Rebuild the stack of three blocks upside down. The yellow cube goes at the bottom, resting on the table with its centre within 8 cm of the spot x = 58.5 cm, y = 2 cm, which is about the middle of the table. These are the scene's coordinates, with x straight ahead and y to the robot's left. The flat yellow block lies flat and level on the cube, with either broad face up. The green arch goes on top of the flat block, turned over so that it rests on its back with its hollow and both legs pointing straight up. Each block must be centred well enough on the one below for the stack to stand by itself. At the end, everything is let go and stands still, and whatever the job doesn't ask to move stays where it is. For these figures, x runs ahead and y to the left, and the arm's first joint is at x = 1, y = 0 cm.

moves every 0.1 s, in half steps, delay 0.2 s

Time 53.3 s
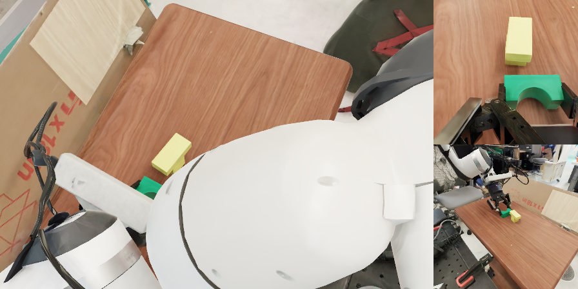C563 R480712339539562568587500451061e542588286

R503498499
R503498499
R503498499
R503498499
R504480497491502505490
R504464497482502509490
R504454497469502519490
R507448494457504526490
R517446492448506531490
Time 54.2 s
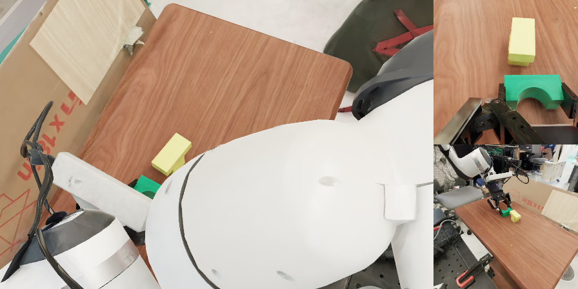C563 R479711339537564568588500452061e543586287

R525444485444506531490
R529446480443506533490
R530446474443504533490
R530448474443504533490
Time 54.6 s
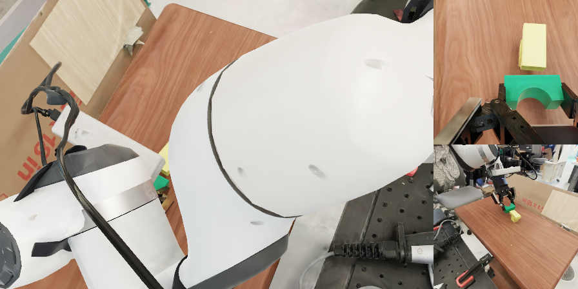C563 R477705342528580553587502450061e548574295

R528448473445504534490
R526446477446504535490
R526446483449502534490
R526446488449502534490
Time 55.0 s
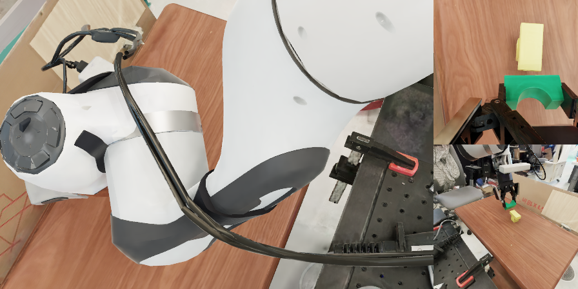C563 R477700342516594529585501448061e556562305

R525448494451502534490
R523454502451504534490
R524458509453504535490
R522466515454504536490
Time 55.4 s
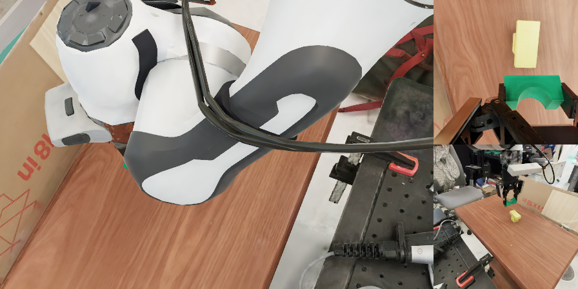C563 R479695343503600503585500447061e565556316

R520472518456504537490
R519480520457504535490
R515488520457504535490
R511500518457504535490
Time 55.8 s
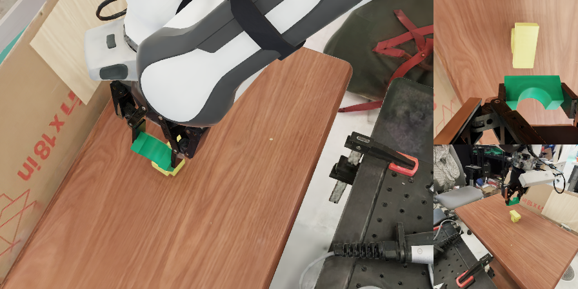C563 R481692346487597478584499445061e575555329

R508508515456504532490
R502506505467504524490
R494506499476502518490
R486506493485502513490
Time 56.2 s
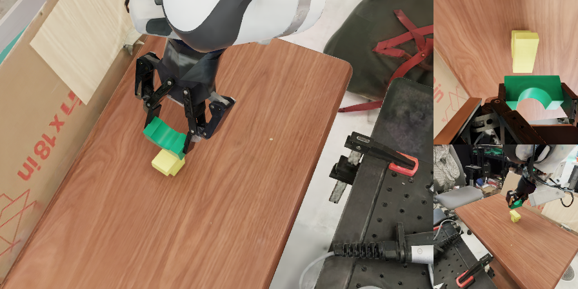C563 R485693351472587459583500444061e583558341

R484504488489500510490
R485502489489500508490
R490502493492502507490
R493502497492502507490
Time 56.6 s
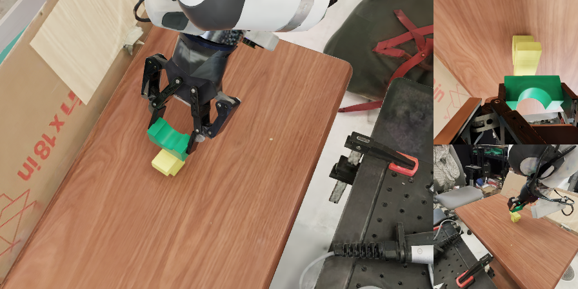C563 R485696352468583453582500443061e586563347

R494502499492502507490
R494496499492502507490
R495492497493502506490
R493486497496502505490
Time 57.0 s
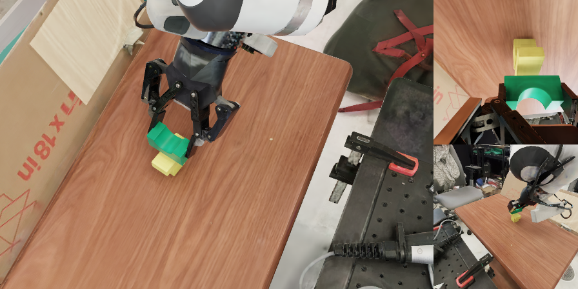C563 R485699352467581451583500444061e585566350

R494484495496502505490
R494482493
R494482493
R498486495
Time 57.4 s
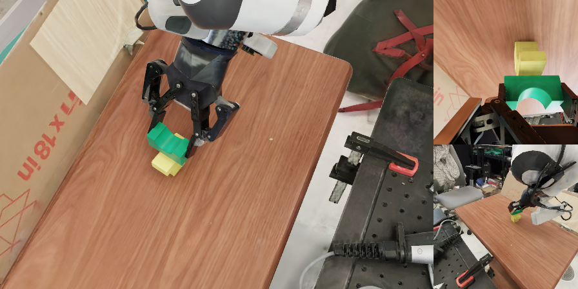C563 R484700352466580450582500443061e586567351

R502490496
R505496498
R505498498
R505500498
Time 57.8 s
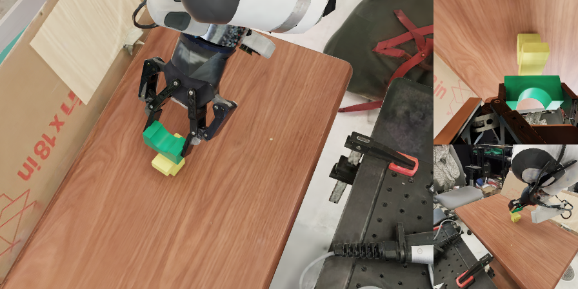C563 R483698352464578449582500443061e587567351

R506500496
R506500496
R504500497
hold
hold
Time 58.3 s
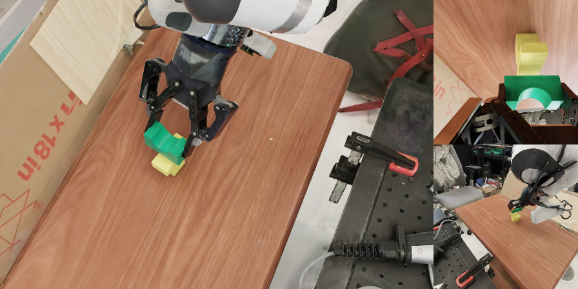C563 R484698351464578449582500443061e587567351

R501498503
R501498503
hold
hold
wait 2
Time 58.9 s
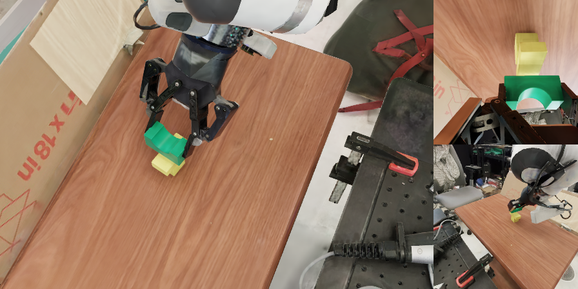C563 R484698351464578449582500443061e587567351

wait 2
R499512506
R499522511
R501526512
R499530511
R497530507
R493528506
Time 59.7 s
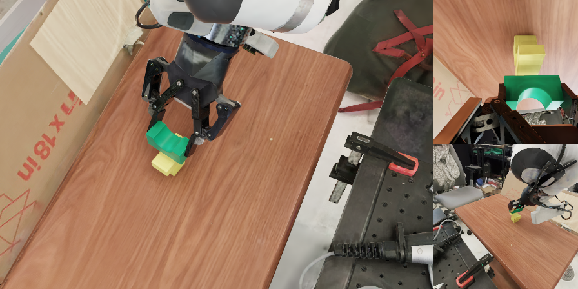C563 R485698352465578449582500443061e587567351

R491524505
R490522507
R490520507
R490518507
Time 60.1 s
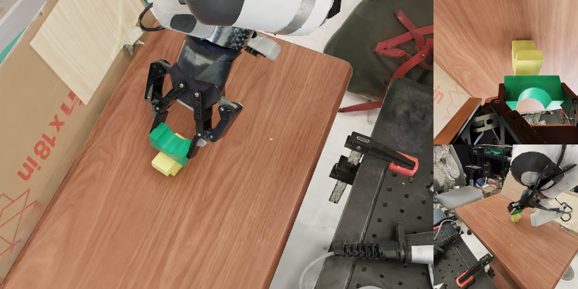C563 R485700352465578449582499443061e587567351

R490518507
R490516507
R490512507502500501527
R490508507502498501527
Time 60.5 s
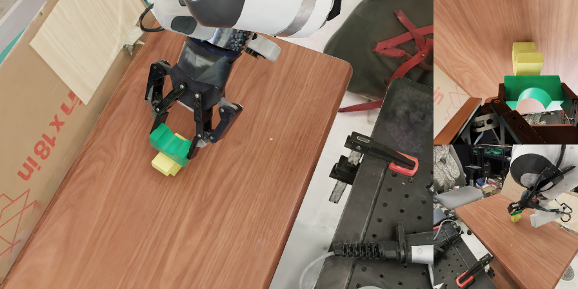C563 R485700352465578449582500443061e587568352

R494504504502498501527
R496500503501498498520
R502498501501500498511
hold
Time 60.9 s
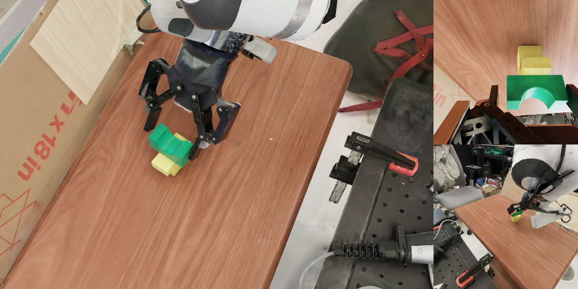C563 R484702353464578449582501443081e586570352

R505498498
R505498498
R505498498
R504498497
R504498497
R504498497
R504498497
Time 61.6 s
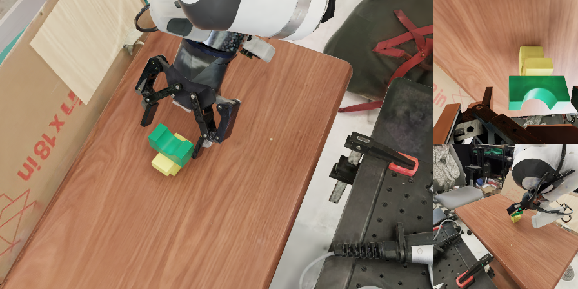C563 R483702353464579450582501443088e586570352

R509462504
R516428514
R517382515
R521346512
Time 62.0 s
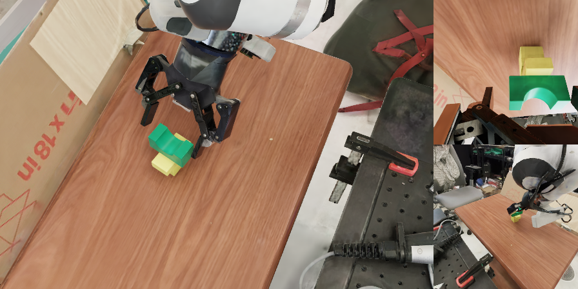C563 R483701354464579450582500442088e586569352

R519374502
R519416493
R518462484
R514488480
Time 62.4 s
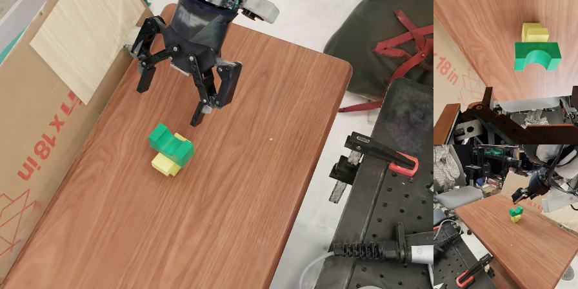C563 R484686357464579451582501443088e590561348

R508496482492500503500
R504494486494500504500
R502490492496500505500
R500490496
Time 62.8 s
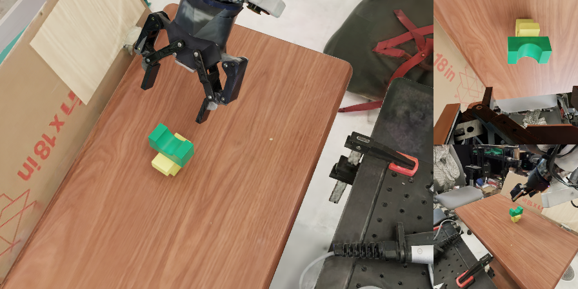C563 R486682356466580451582500443088e591557345

R499492497
R500496500
hold
hold
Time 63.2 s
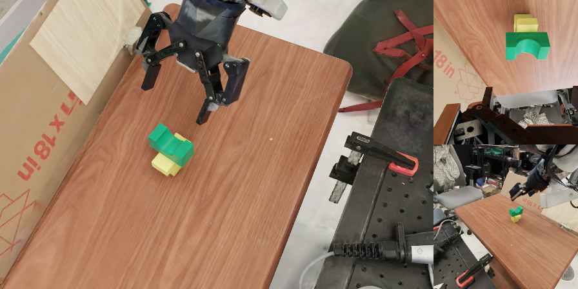C563 R486682356464578449582500442088e592557345

hold
hold
hold
hold
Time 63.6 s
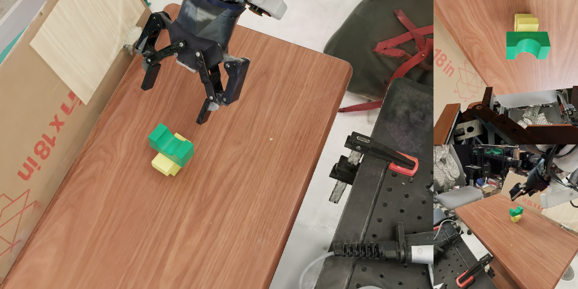C563 R486681356464578449582501443088e592557345

hold
hold
hold
hold
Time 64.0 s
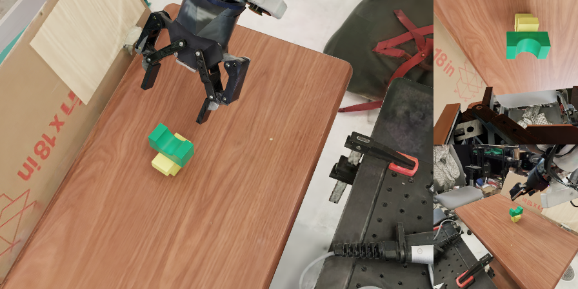C563 R486681356464578449582501443088e592557345

hold
hold
hold
hold
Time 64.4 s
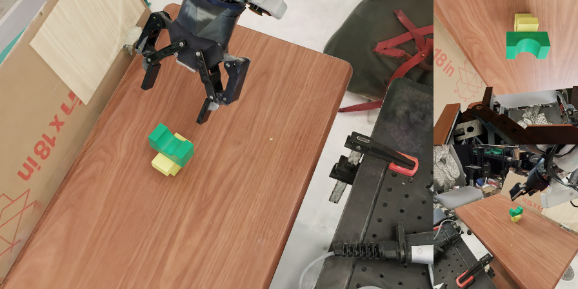C563 R486681356464578449582501443088e592557345

done
